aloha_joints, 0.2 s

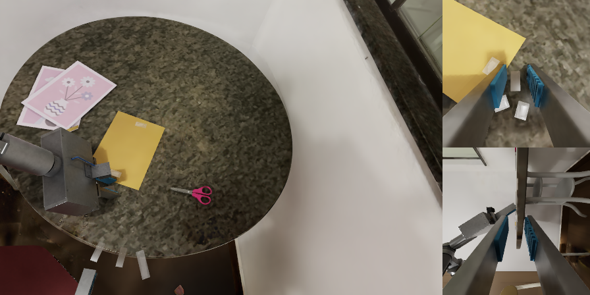R joints 76 -99 63 58 -12 38 -95, 314 -104 0, 84 54 -1, 0 -1 -100, 22. L joints -110 -105 153 -80 7 75 -34, 460 8 16, 45 -29 -84, -53 -85 0, 27. Camera 313 -204 666, 54 14 -83, 62 -74 28
[-1.920, -1.836, 2.665, -1.401, 0.115, 1.310, -0.590, 0.37, 1.333, -1.723, 1.100, 1.018, -0.215, 0.671, -1.651, 0.30]

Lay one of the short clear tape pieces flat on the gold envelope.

[-1.924, -1.838, 2.663, -1.404, 0.108, 1.324, -0.588, 0.37, 1.333, -1.723, 1.100, 1.018, -0.215, 0.671, -1.651, 0.30]
